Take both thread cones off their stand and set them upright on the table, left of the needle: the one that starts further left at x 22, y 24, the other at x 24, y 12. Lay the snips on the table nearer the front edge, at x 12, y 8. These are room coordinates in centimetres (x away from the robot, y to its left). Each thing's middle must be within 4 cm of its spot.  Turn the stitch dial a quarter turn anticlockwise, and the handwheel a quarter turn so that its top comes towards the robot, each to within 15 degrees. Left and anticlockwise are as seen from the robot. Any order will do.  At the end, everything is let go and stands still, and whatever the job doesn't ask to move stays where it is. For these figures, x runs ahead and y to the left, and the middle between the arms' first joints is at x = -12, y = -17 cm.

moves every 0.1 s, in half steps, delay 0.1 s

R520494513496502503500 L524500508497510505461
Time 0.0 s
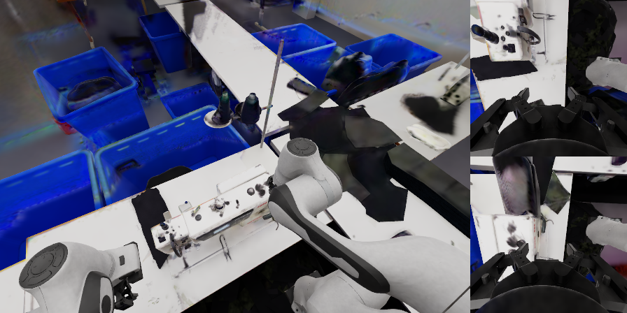C554 R540675321502600499548498412085e594590217 L421676259501600499544498410085e471590153

R541486526494504503500 L549502516495520509461
R578476546489506506500 L588504528491536518462
R610466563483508509500 L620504537487548522477
R633462582479510507500 L639506542486556527492
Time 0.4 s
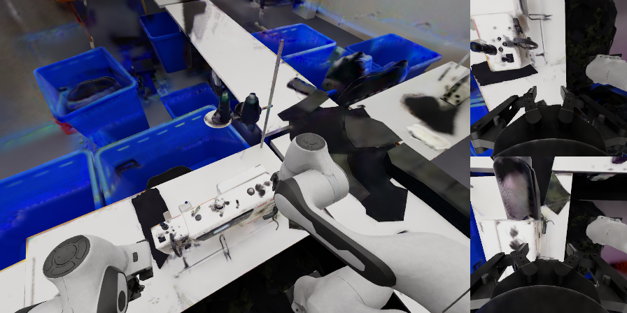C554 R545673324498600497546498411085e595590218 L428676262496600496534498406049e471591153

R641462597475512508500 L645506543484560529500
R636468612471512507500 L643506546483558531500
R627474621469510507500 L640510550481558531500
R617480633467510507500 L643518558479556530500
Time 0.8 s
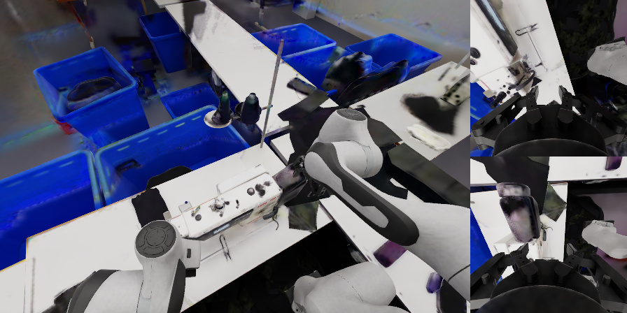C554 R565666335489599489540495408085e593587226 L450676268479598496504497400045e471590154

R606484641465512510500 L646526565477556530500
R594486639465512512500 L649536571476554528500
R587486636467510511500 L652542576476552526500
R569490614473508508500 L651550579476548524500
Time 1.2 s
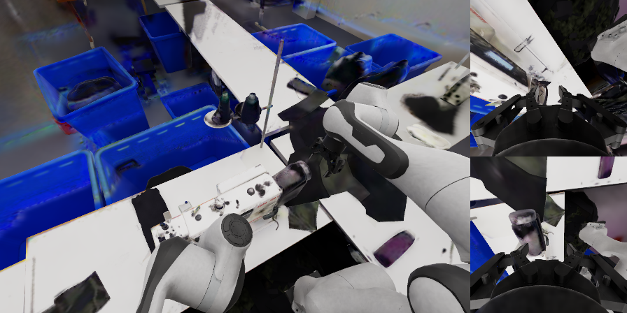C554 R582662353481596478534485407085e587583248 L472679276461592499475488404045e470586165

R554492595477506508500 L651556583477546522500
R530496562483502505500 L650564585477542522500
R514498534488500504500 L650570587479540520500
R503498516492498503500 L650578589479536518500
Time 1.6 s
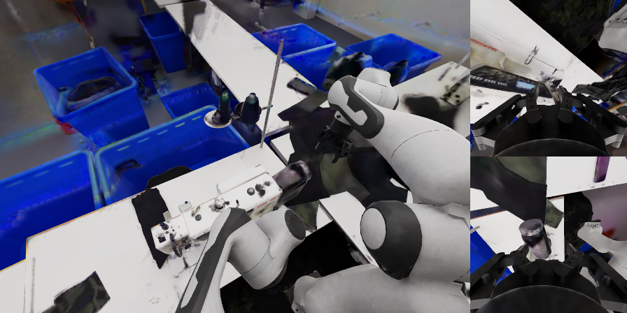C554 R590661365478593470531477408085e582584268 L493684287449586505453476415045e469584189

R497498505497498505500 L651584591481534517500
R498496500497498507500 L649588591481532517500
R498498500497498507500 L649592591481532517500
L648590589483530519500
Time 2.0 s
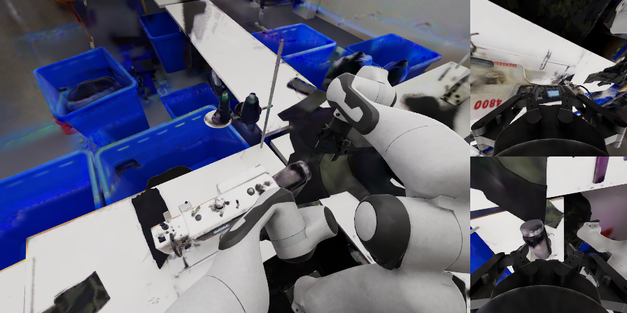C554 R590660366478592468531476408085e581585271 L514693299442581511439466429045e470592220

R503502504 L646588590485532521500
R503504506 L628582587485532523500
R501506506 L609578586485534523500
R499504504 L564574581485532523500
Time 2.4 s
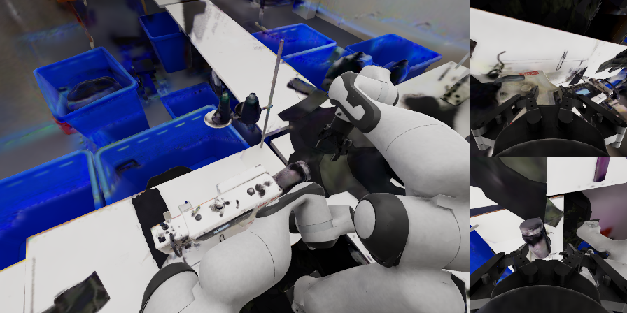C554 R591660366476592468532476408085e581585272 L535705310438576518431457442045e481609240

L525572577487532522500
L491564566487530520500
L473556557489526520500
R498496498 L480536540494518513500
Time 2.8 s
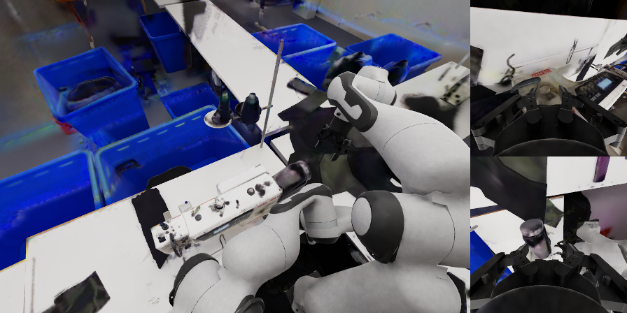C554 R591661367477591467532475409085e580586273 L539716320434571523427447457045e489621247

R497498496 L492520526497512507500
L505508515499508504500
L508502513498508502500
L508502511500506502500
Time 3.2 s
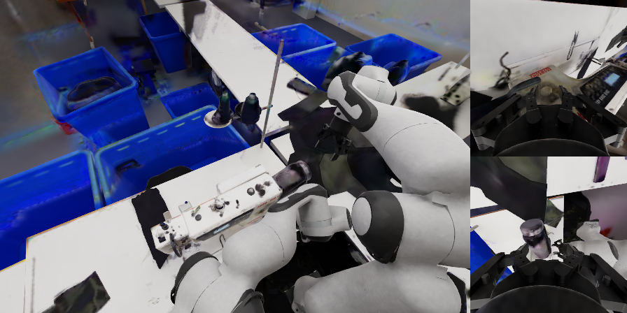C554 R591661367477591467532475409085e580586273 L537719322432569525428443461045e490623248

L506502511500506502500
L506504509
L503504506
L503506504
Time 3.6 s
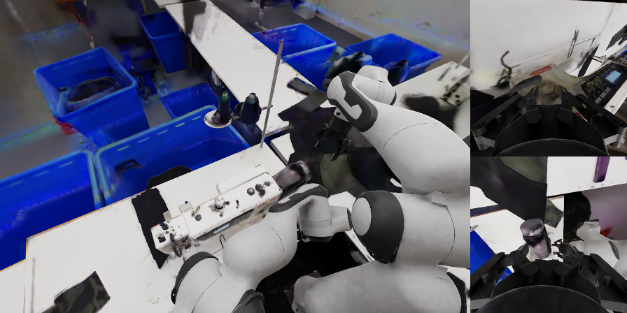C554 R590661367477591467532475409085e580586273 L537719323433569527427443463045e490624248

L500506502
L500504502
hold
hold
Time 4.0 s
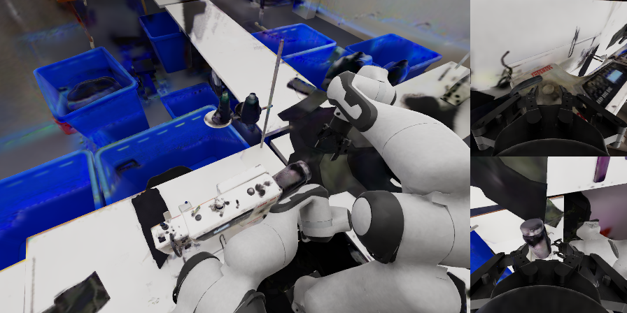C554 R590661367477591467532475409085e580586273 L537719324432569527427443463045e490624248

hold
hold
hold
hold
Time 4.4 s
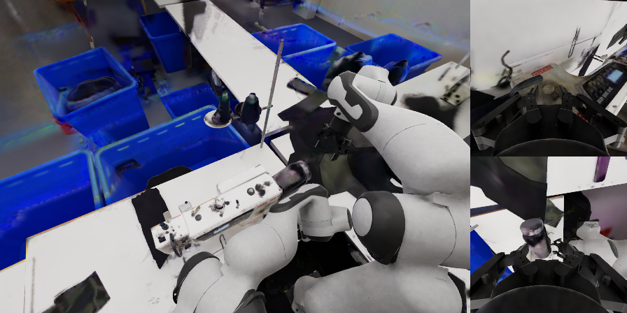C554 R590660367476591467532475409085e580586273 L538719324432569527427443463045e490624248

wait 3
R503500504
R503500504
R503500504
R503500504
R503500504
L493510497
L484518501
L476528502
L472534505
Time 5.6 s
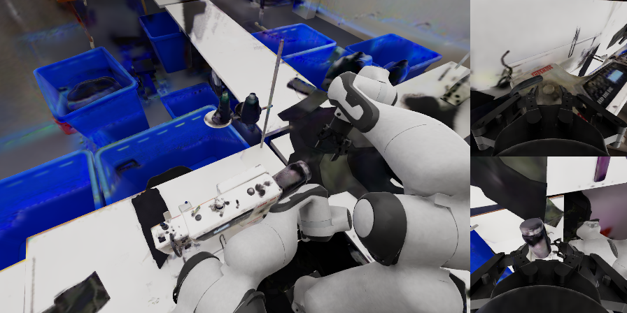C554 R590660366476591467532476408085e581586272 L537720324432569527427443463045e490624248

L470532505
L475526506
L479518506
L483512507
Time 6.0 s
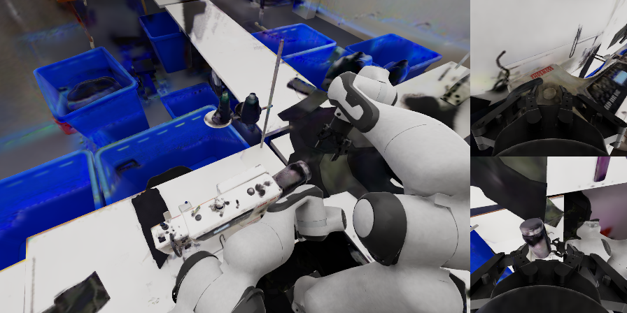C554 R590660366476591467532476408085e581586272 L535724325432568526427442463045e490625249

L485508505
L485508505
L483508507
L483508509
L483508509
L482508511
L482508513
L480508513
L480508515
L478508516
L478508516
L480508513502500500460
L480508511500500498460
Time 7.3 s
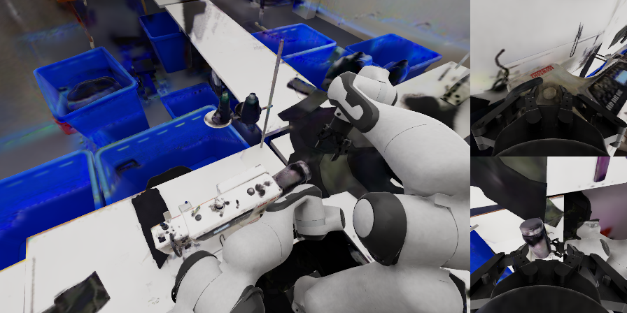C554 R590660366476591467532476408085e581586272 L534724326432568527427442463044e490625249

L483508509500500498460
L490506504500500498471e490498504
L498514511501502494485
L493512509
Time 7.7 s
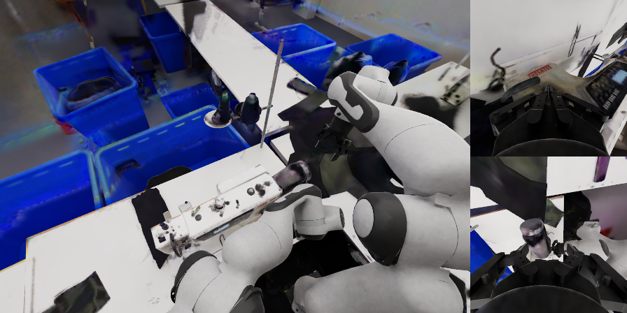C554 R590660366476592467532476408085e581586272 L533723326431567526428441463002e489625249

L493510507
L493510507
L491510508
L491508508
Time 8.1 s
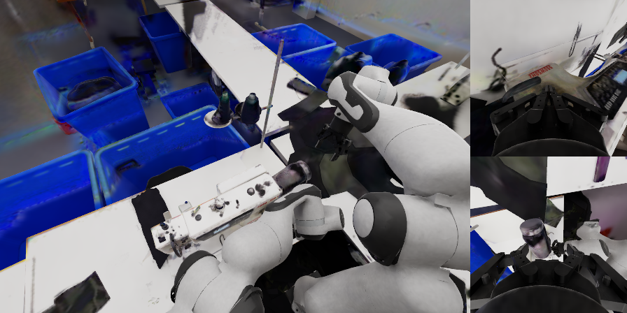C554 R590660366476592467532476408085e581586272 L533723326432568526428442463001e489625249

L491506506
L491504506
L491504506
L488504512508500485499
L486504512515500469499
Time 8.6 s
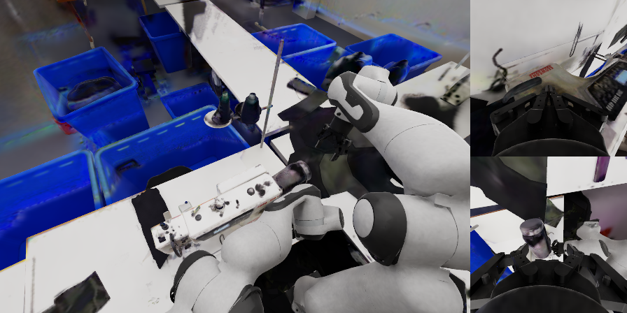C554 R590660366476592467532476408085e581586272 L533724326432569527427442463001e488624249

L482500513523498458499
L473490510527498453499
L469484507529498453499
L468484505531500452499
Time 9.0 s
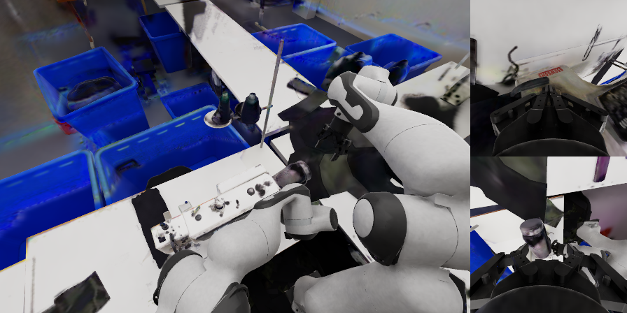C554 R590660366476592467532476408085e581586272 L535726327448579532417463459001e481618249

L468486505531500454499
L468486503531498454499
L468488503531496456499
L470488501529494457499
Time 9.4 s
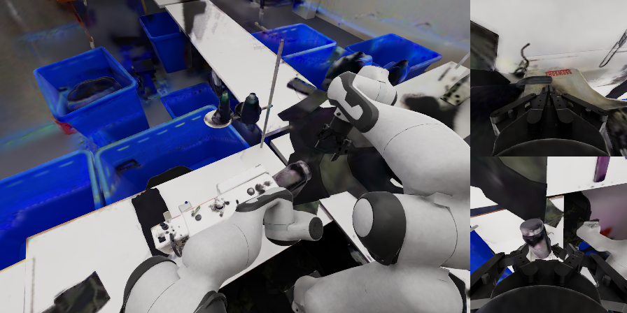C554 R590660367477592467532475408085e580586273 L535726327471585544410492457001e470609244

L469488499529494457499
L470488501527492455499
L470488501527492455499
L470486503525490455499e487472472
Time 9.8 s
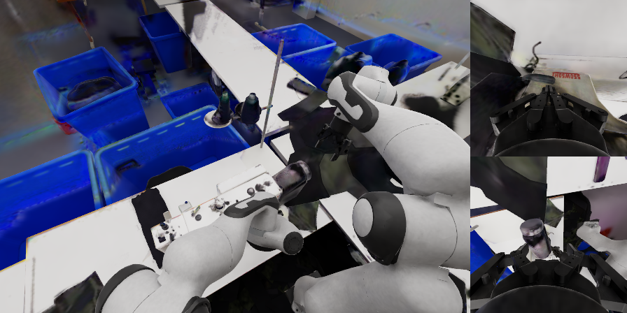C554 R590660367477592467532475408085e580586273 L535726327497582557412525459001e464604241

L468484505525490455499e488478478
L471482509525490455499
L472482513525488455499
L472482517525486455499
